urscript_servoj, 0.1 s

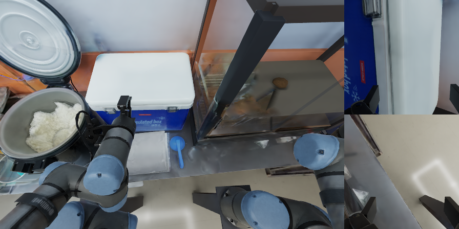R joints -105 -52 -135 -89 71 105, 140 -570 384, -17 -30 -94, -87 50 0, 87. L joints -105 -63 -153 5 103 -98, 366 131 451, 86 0 -50, 50 0 86, 88. Camera 71 -1 942, 47 -5 -88, -5 -100 3
servoj([-1.8312, -0.9092, -2.3499, -1.5491, 1.2318, 1.8358]) # right
rq_move(1) # right
servoj([-1.8271, -1.1020, -2.6776, 0.0924, 1.7916, -1.7188]) # left
rq_move(0) # left

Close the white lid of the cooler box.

halt
